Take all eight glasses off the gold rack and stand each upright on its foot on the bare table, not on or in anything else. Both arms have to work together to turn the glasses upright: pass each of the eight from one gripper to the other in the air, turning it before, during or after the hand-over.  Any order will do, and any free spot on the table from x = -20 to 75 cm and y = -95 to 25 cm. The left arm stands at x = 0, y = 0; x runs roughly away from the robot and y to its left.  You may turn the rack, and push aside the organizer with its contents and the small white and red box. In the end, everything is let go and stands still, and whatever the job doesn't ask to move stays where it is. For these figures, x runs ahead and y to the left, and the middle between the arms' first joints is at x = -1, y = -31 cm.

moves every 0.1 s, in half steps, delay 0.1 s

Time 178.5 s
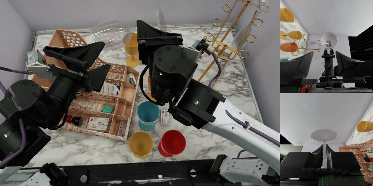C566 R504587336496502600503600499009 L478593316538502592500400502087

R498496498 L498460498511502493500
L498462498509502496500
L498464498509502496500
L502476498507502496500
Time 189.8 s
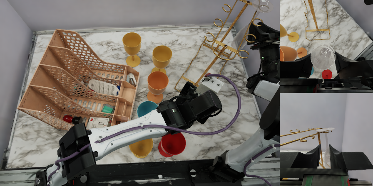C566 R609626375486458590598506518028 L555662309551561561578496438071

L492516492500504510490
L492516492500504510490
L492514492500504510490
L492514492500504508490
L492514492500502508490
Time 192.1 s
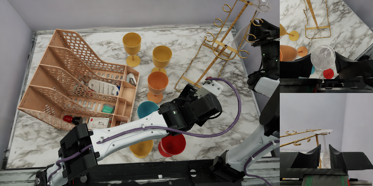C566 R611625378486456589598505518028 L553664308549563560577501436071

R493508522 L502516502
R488510519 L505510503
R486508520500496500500 L505508503
R489506523 L504506501
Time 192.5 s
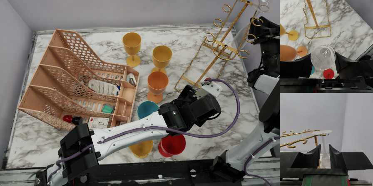C566 R611625381485455588598504519028 L553666308549564560577501436071

R489510525500496500500 L504506501
R490512519 L502506502
R490510512 L502506502
R491508506 L502504502
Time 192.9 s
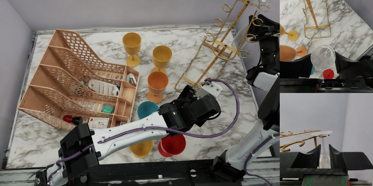C566 R610625383483455588598503520028 L553666308549563560577501436071

R491506506
R491506506
R491506506
R493506506
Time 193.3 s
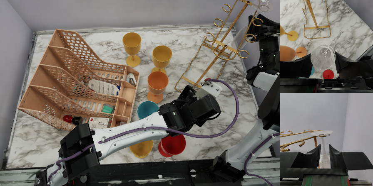C566 R610625383483455588598503520028 L554666308549563560577500436071

R497506503
R500504502
hold
hold
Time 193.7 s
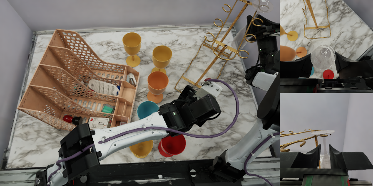C566 R609626384483455588598503521028 L554666308550563560577500436071

hold
R502502500500500500472 L498502500500500500518
R502502500500500500472 L498502500500500500518
R502502500500500500482 L500500500500500500517
R504508501496500501492
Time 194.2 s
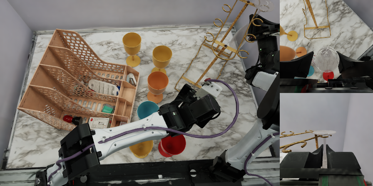C566 R609625384482454587598502521009 L554667308550562560577500436086

R504506499498500500492
R502504500498500500492
R504504499
R502504500 L495476495
R502504500 L490448492
R503500497498502500492 L487420489
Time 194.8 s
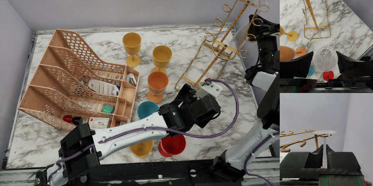C566 R609625384482454587598502521009 L554667308549563560577500436087

R508494492 L489390488
R510492490 L489392486
R511488487500504500492 L470394484
R515482482 L452402480500500498500
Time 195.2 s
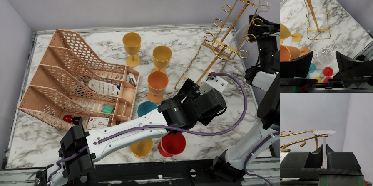C566 R609625384482454587598502521009 L554656308549562561577501437087

R518480482502506500492 L444404480
R522476479502506498492 L435392484500500492500
R521472477503506497492 L426392488500500490500
R520470477505506497492 L420404489500500492500
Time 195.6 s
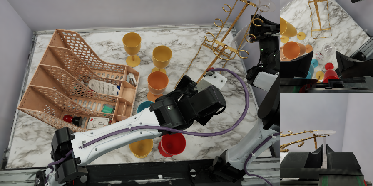C566 R611625384484455588598503520009 L548646306549562561577501437087

R517466476507506496492 L414418491
R517460474507506496492 L412428493497502497500
R521456473509508496492 L414436492
R533452462509510496492 L415436488498502498500
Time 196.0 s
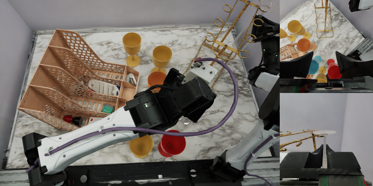C566 R612625383484456588598503519009 L537634306551560562579498438087

R543448454511514495492 L415432486497502497500
R550446448511516495492 L415434486
R533446427508512500492 L413436487495502495500
R515448411505508503492 L411438487495502495500
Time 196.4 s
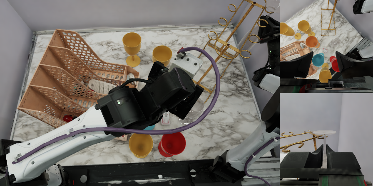C566 R618623380487455589599502515009 L526624305551558563579496439087

R496452400502504508492 L415442484495500495500
R477448397504500507492 L414444482492500493500
R463454400502494510492 L414446480492498493500
R460466402498492511492 L416446482492498492500
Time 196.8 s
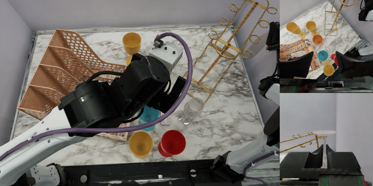C566 R619618367493456590599506511009 L514615305552557564581492442087

R458472405495492513492 L414442482491494488500
R458476405493492514492 L416436480490492484500
R455478408493492514492 L416432480489490480500
R451482408491492516492 L417432478488486474500
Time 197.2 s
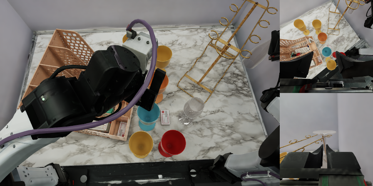C566 R613614351493459591598514514009 L501607305550556566584487447087

R448486413488492519492 L419438477487484470500
R449492419486492521492 L427446475487484468500
R444492424482494522492 L438452477486486466500
R441498429479496525492 L446460479488486466500
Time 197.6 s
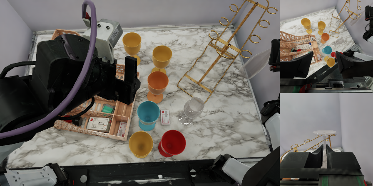C566 R607609340493461592597520516009 L490600305549553569587476456087

R442506435477498528492 L455470481486488466500
R438510444474498530492 L464480484486488466500
R439518454471500535492 L470482486488488464500
R441524464467502538492 L477484489490490463500
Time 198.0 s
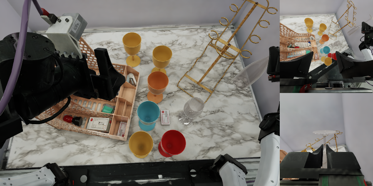C566 R596603328494466594595528516009 L481595304550548572586462466087

R436514471468504540492 L482478492493490461500
R435498476472508539492 L484474493495490458500
R436484477478510538492 L488472494497490458500
R437488485480512537492 L490472494497492458500
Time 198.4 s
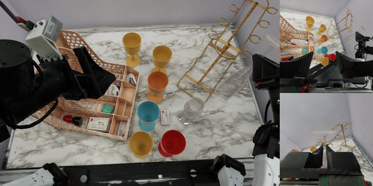C566 R582603322494477597588544516009 L476595303550544575582449476087

R443492492480516539492 L491472496498492455500
R448488495484518536492 L493472497499492457500
R448478497488520538492 L493474497498494455500
R453470502494522536492 L495470497498494455500
